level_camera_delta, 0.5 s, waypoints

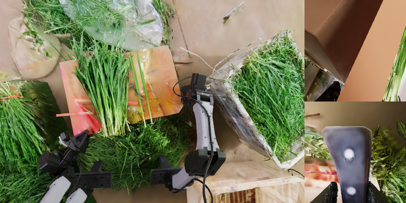R 297 828 -2, 13 99 4, 24 1 -97, 30. L -223 786 -193, 54 34 77, -14 -87 47, 25. Camera 817, 13 99 -5, 99 -13 0

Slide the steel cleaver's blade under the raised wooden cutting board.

R504499489497505496470 L500524496506499502475
